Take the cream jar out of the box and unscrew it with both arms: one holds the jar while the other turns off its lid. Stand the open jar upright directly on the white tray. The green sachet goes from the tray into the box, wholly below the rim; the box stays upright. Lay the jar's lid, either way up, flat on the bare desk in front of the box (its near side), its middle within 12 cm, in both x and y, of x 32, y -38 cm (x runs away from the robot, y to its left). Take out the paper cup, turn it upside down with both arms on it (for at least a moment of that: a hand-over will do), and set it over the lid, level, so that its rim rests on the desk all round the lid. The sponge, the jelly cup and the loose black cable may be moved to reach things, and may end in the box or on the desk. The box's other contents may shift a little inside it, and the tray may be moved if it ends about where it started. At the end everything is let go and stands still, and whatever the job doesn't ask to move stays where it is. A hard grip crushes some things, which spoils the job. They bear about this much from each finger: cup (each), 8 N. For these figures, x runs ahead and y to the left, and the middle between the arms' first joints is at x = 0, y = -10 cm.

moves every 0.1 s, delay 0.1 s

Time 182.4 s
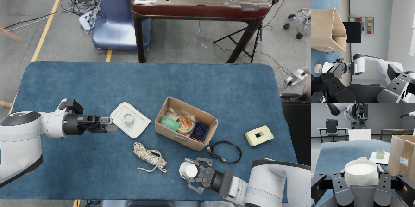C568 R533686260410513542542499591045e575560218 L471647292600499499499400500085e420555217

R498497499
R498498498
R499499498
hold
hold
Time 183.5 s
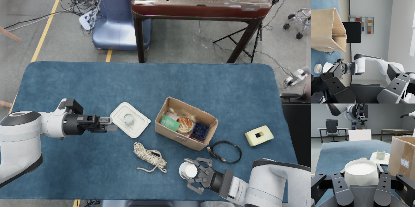C568 R533685259410513542542500591045e574559218 L471646292600499499499400499085e420555217

R503522505497500502500
R503525505498500502500
R502527505
R501527504
R500527504
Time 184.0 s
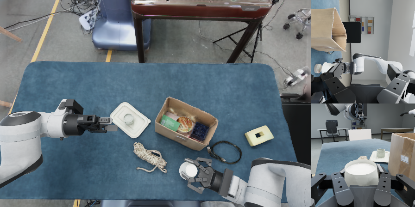C568 R534688260410513541542503591045e576562221 L471647292600499499499400499085e420555217

R500526504
R499525504
R499525504
R499525505
R498525505
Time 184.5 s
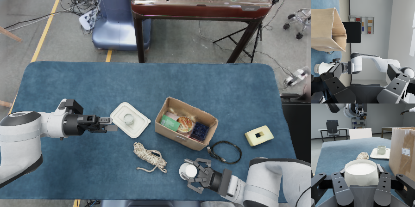C568 R534693259410513541542504591045e579565225 L471646292600499499499400499085e421555217

R498524505
R498521505
R497518506
R497516506
R497514506
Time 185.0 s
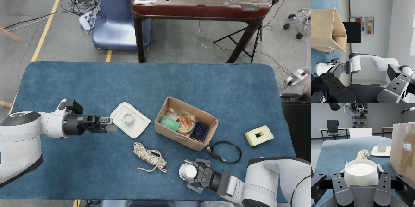C568 R534695259409514540541504591045e580568228 L471647292600499499499400499085e421555217

R497514506501502501540
R497514506501502501540
R497513504501501501539
R497511501500501501526
R497508499499501502514
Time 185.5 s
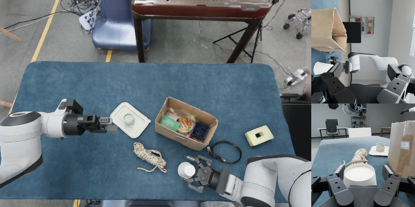C568 R534698261410513541542502591083e581569230 L471647292600499499499400499085e421555217

R499504498
hold
R501497500
R502496501
R502496501
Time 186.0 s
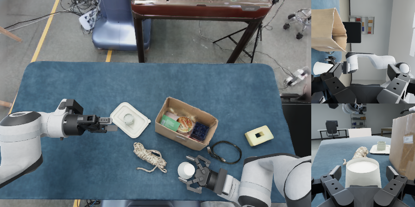C568 R533700260410512541542504591085e583572233 L471647292600499499499400499085e421555217

R502496501
R502496500
R501497500
R500497500
R500497499
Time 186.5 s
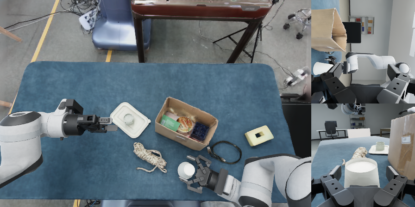C568 R534699261410512543543503590085e583572232 L471647292600499500499400499085e421555217

R508495495
R517493491
R525490487
R531488483
R534482482
R534477482
R533469483
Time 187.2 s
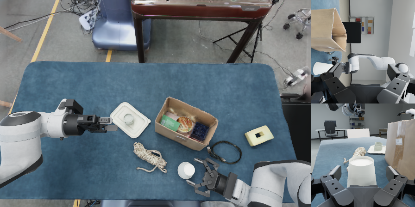C568 R544696256411512544544502590085e585569227 L471647292600499500499400499085e421555217

R531463484
R527463485
R522465485
R512475488
R504485489
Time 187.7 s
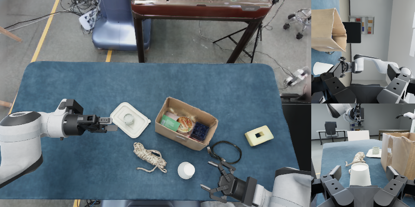C568 R554685253411512544544502590085e584563217 L471647292600499500499400499085e421555217

R499493491
R497497491498497500500
R497499491498497500500
R498499491498497500500
R499499493
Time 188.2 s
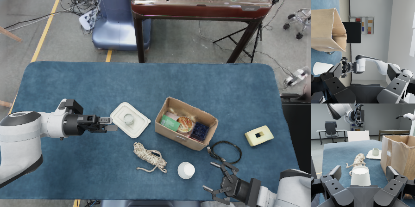C568 R554684252410512543543502590085e583561214 L471647292600499500499400499085e421555217

R500499496
R500498498
hold
hold
hold
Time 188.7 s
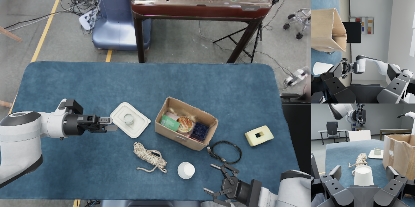C568 R554683251410512542543503590085e582560213 L471647292600499500499400499085e421555217

hold
hold
hold
hold
hold
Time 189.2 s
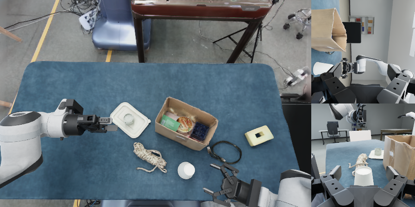C568 R554683251410512541542503591085e582560213 L471647292600499500499400499085e421555217

hold
hold
hold
hold
hold
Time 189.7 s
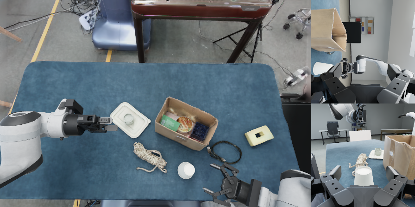C568 R554683251410512541542503591085e582560213 L471647292600499500499400499085e421555217

hold
hold
hold
hold
hold
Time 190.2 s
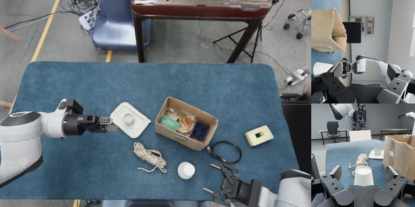C568 R554683251410512541542503591085e582560213 L471647292600499500499400499085e421555217

hold
hold
hold
hold
hold
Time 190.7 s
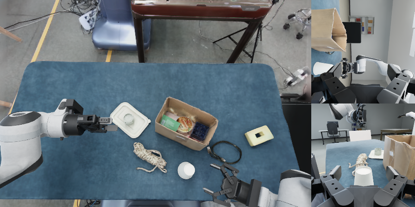C568 R554683251410512541542503591085e582560213 L471647292600499500499400499085e421555217

done
